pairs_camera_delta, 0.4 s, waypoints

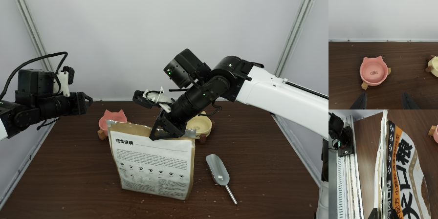R -25 64 522, -65 59 48, 21 -47 86, 18. L -267 -28 657, 27 -17 95, 96 -3 -28, 44. Camera 669, 0 -78 -63

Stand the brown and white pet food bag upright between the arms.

R: position x=+1 y=+7 z=-3 rotation rx=-1.9 ry=-0.2 rz=-0.8 grip=+39 | L: position x=+0 y=+0 z=+0 grip=-1
